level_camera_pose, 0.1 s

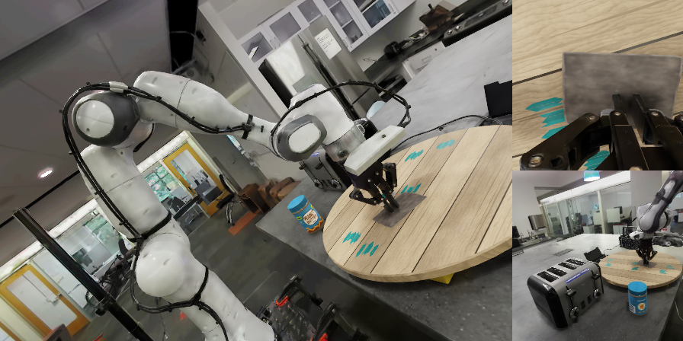R 128 362 615, 1 100 -3, -98 1 -19, 15. Camera 432, -12 15 98, 78 62 0
R532590404501600497402501481015

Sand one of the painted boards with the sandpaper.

R539591407501600497401501484014
